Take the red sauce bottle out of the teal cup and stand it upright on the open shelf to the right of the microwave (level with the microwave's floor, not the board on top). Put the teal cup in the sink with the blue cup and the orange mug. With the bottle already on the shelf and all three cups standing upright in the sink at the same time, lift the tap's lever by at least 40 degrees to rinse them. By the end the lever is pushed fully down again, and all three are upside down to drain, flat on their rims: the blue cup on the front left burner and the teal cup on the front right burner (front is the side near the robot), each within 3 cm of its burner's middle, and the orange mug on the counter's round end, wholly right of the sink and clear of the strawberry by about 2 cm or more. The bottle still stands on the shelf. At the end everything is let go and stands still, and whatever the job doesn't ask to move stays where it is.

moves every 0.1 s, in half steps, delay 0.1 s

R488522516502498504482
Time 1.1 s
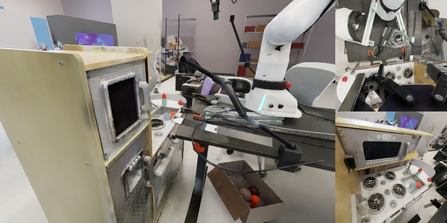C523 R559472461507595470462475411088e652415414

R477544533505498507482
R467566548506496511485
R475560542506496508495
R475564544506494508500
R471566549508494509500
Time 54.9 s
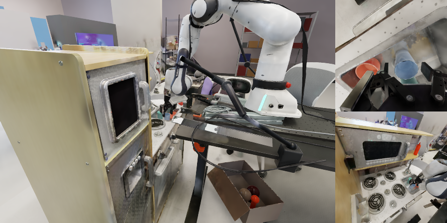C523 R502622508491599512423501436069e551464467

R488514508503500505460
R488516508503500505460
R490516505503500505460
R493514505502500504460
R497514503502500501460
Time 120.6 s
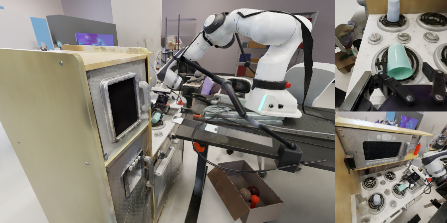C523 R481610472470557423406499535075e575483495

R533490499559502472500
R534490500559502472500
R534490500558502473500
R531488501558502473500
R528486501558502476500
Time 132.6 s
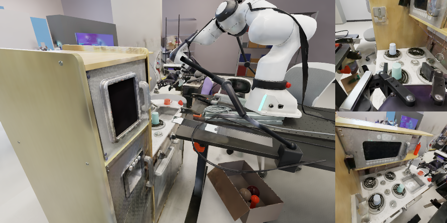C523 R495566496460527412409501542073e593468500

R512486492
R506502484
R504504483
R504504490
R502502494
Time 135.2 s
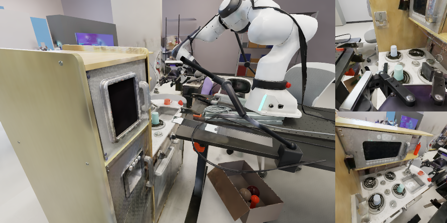C523 R498562496460527413410503543073e597465500

done
